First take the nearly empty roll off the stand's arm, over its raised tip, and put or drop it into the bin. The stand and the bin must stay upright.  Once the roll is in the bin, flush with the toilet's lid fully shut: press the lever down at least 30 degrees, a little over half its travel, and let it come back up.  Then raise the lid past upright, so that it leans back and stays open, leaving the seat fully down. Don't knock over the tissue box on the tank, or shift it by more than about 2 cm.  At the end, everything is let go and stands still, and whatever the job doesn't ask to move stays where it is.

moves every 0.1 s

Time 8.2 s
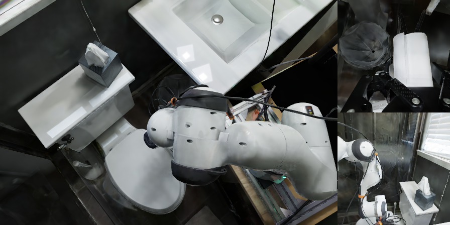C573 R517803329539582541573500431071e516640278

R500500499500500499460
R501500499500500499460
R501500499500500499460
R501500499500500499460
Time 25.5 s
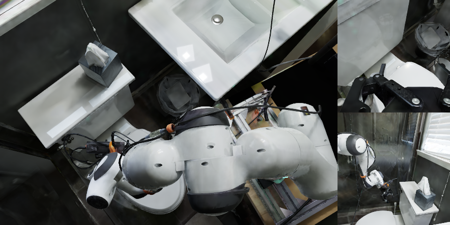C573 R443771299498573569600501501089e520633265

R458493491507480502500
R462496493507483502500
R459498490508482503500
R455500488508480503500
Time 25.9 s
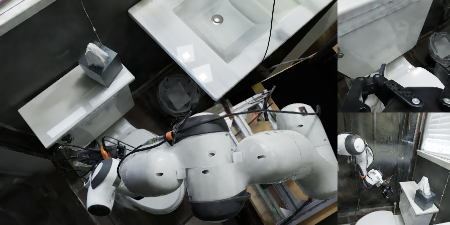C573 R433767296485568572598503518089e520634261

R460502490507482503500
R457502489508482503500
R453500488508481503500
R458501489507483503500
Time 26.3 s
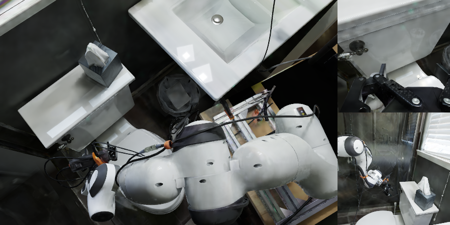C573 R422765292471562573594504535089e520637258

R456500487508481503500
R453500485509480503500
R459501487507482502500
R457501486507482502500
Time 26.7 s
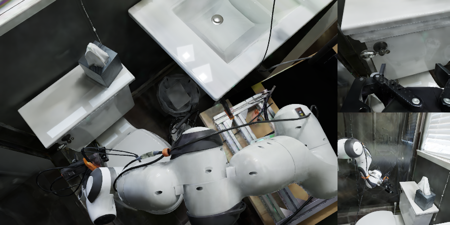C573 R412763289458556572588504548089e519640255

R458501486507482502500
R459501486507482502500
R469504489506487502500
R473505490505488501500
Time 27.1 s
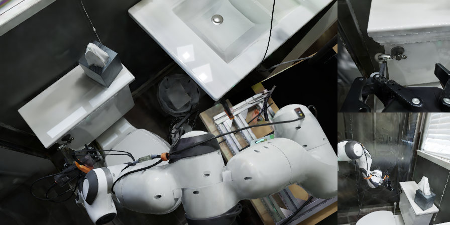C573 R403760286447551568580502560089e518644254

R475505490505489501500
R476505490504489501500
R478505490504490501500
R481505491503491501500
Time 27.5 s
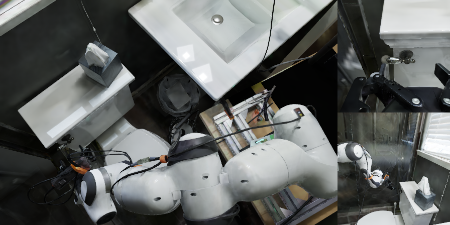C573 R397760284441547566575501567089e517647253

R483506491503492501500
R484506492502492501500
R484506492502492501500
R485506492502493501500
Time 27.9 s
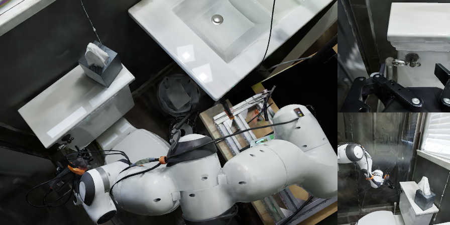C573 R394759283437545564571500570089e517648253

R489507493501494501500
R492507493501495500500
R494508494500496500500
R494508494500496500500
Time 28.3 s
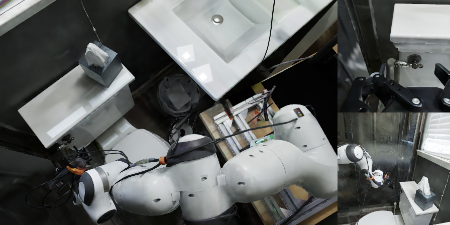C573 R393759283436545563570499571089e517649253

R495508494500497500500
R495508495500497500500
R496507496
R497505497
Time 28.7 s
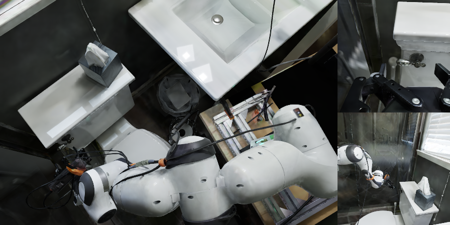C573 R392760281435545561568499573089e516650252

R498502498
hold
hold
hold
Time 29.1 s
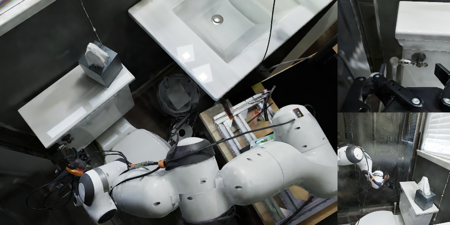C573 R391761281434544561568499573089e516651252

hold
hold
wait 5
R497502505500500500460
R492505510500500500460
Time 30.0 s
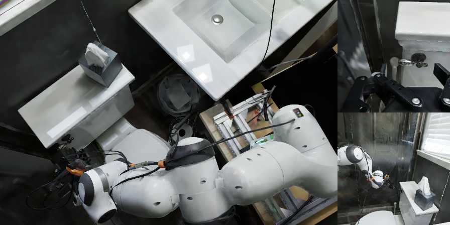C573 R391761281434544561568500573081e516652252

R488507515500500500460
R483510517500500500460
R481512518500500500460
R479513517501500499460
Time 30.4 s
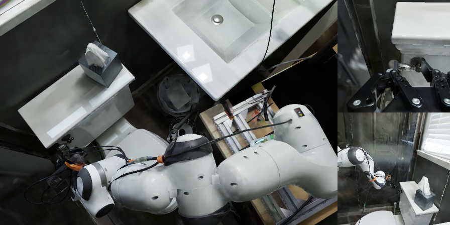C573 R388762286435544562569501573042e515655255

R478514516501500499460
R478514515501500499463
R478516515500500498473
R478518515500501498483
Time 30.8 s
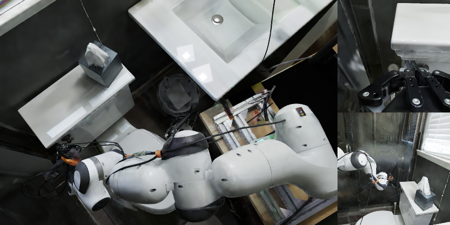C573 R383764291434543562568500573004e513661258

R482519512499501498493
R486519508
R489524503
R491526499
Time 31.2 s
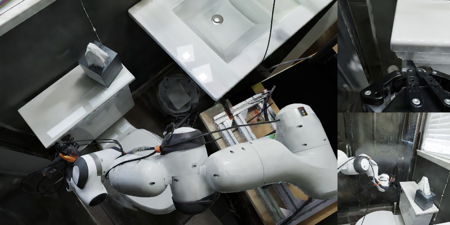C573 R380767294434543562568500573000e512666261

R493523497
R495521498
R496519500
R497518501
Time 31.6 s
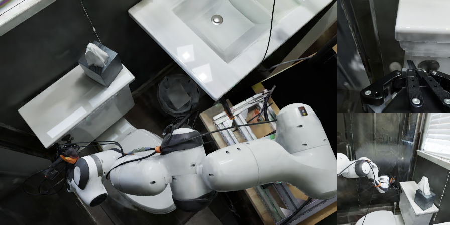C573 R379773293433543561568501574000e512672262

R498515502
R499515503500502498500
R500515503500502498500
R502517504500502497500
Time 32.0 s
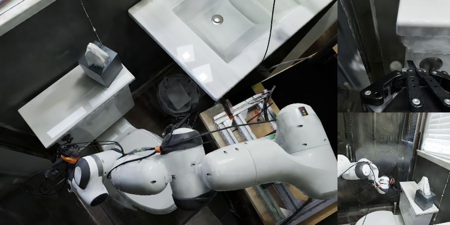C573 R378775293433543561567501574000e512675263

R502518504500502497500
R502515504500502497500
R502513504500503498500
R502511504499503498500
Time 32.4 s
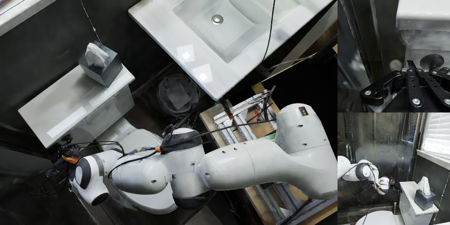C573 R378777293433543561567500574000e512677263

R502509503499503498500
R503509503500503498500
R503508503500503498500
R503508503500502498500
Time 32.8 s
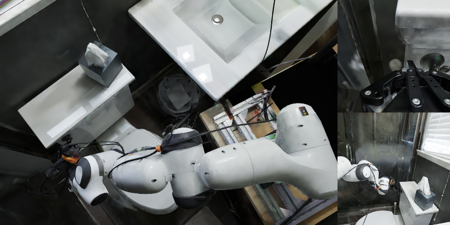C573 R378777293434543561568501573000e512678264

R502506502
R502504502
hold
hold
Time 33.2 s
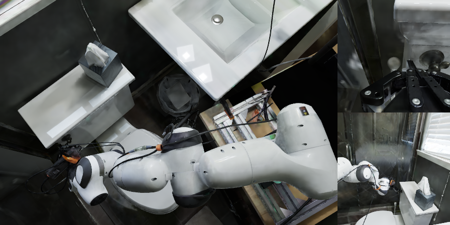C573 R379779294435544562569500573000e512679264

hold
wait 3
R499491499
R498484498
R499472499
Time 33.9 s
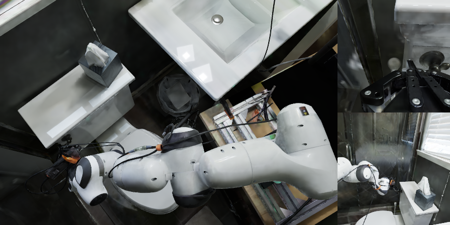C573 R378778293435544562569500573000e512678264

R501461501
R510460495
R519462488
R530466477
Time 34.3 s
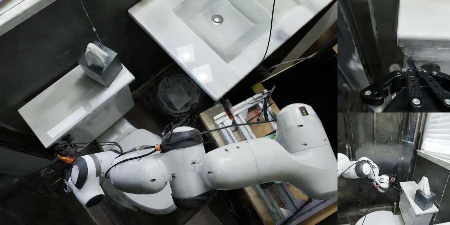C573 R378770292435544562569500572000e512671262

R538469470
R543469469
R547477470499502501500
R549484472498503501500
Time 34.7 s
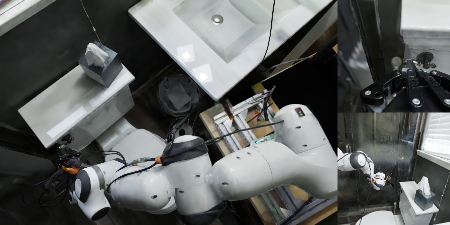C573 R387766282436545562569499572000e514660254

R546489477498504501500
R544498479497504502500
R543504479496505502500
R542510478495506502500
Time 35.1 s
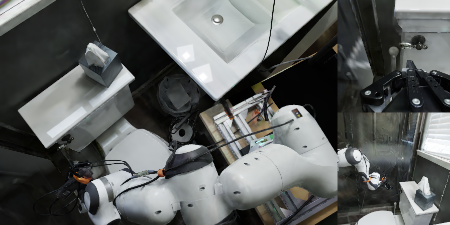C573 R398770274438547563572501570000e517655248

R532504485496505502500
R531505484495506503500
R531506483495506503500
R534509480494507503500
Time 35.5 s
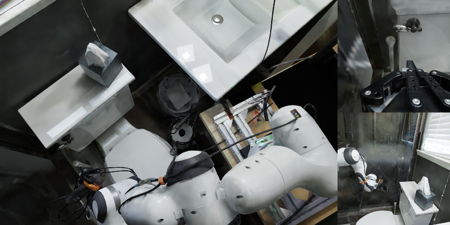C573 R406776268441549564575504566000e518654245

R527504484496506503500
R528505483496506503500
R529508482495506504500
R532512479495506504500
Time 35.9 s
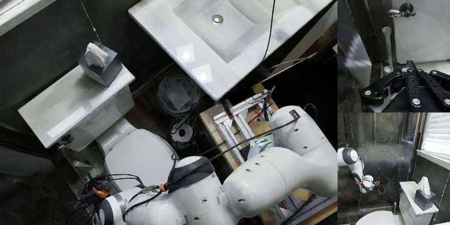C573 R413780263443551565577506563000e520655242

R525507485496505504500
R525509484496505504500
R526512483496506504500
R530516480495507504500
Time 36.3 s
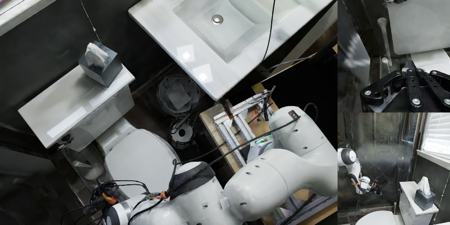C573 R422787256447554565581509558000e521655239

R523511485497505503500
R523511484497505504500
R524512483496506504500
R528516480495507504500
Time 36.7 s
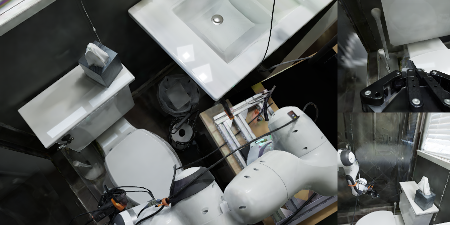C573 R430793250450557565583512554000e522658236

R521510485497505504500
R522511484497505504500
R523513482497505505500
R526516479496506505500
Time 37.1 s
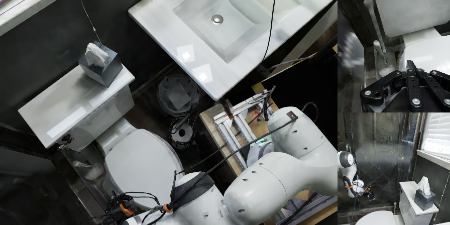C573 R438799244453559566586514550000e523660233

R519511484497505505500
R519512483496505505500
R519514482496506505500
R522518479495507505500
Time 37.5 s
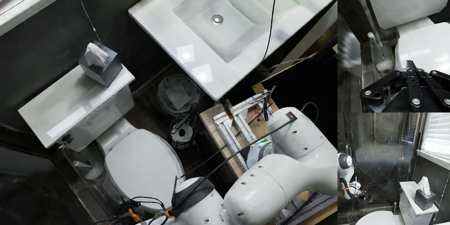C573 R446805238456561565588516545000e525663231

R514513484496505505500
R514516482496505506500
R515519481495506506500
R518523479494507506500
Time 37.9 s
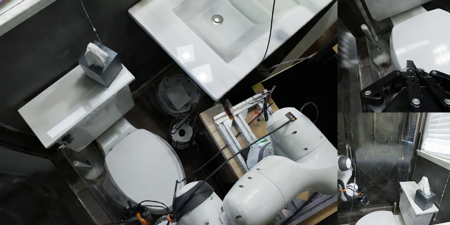C573 R454812232458564564590519539000e526666229

R512517484495506506500
R512518483495506506500
R513520481494507506500
R516525478493507506500
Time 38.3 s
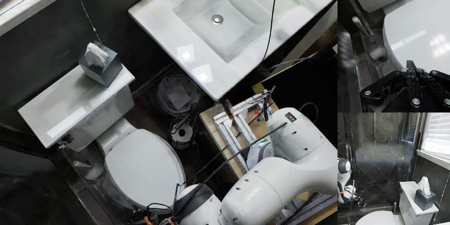C573 R459818228461567563592521534000e527670227

R510518483495506506500
R511521482494506506500
R512523480493506507500
R516527477492507507500
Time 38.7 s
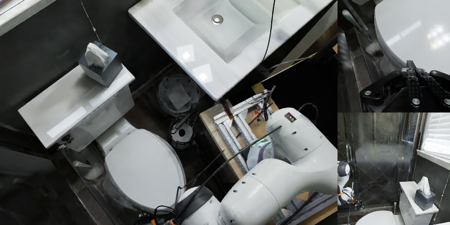C573 R467826222464570561593525526000e528676226

R510521482494505506500
R510525482493505506500
R509529482492506506500
R509531483491507506500
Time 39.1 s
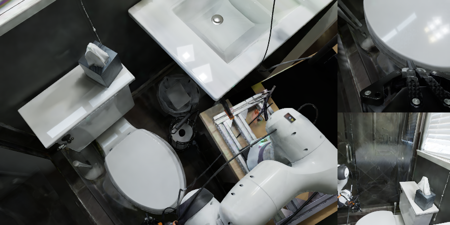C573 R473834217466573560594528519000e530682225

R505535488491507506500
R501536493491506506500
R496534496492505505500
R494529498492504505500
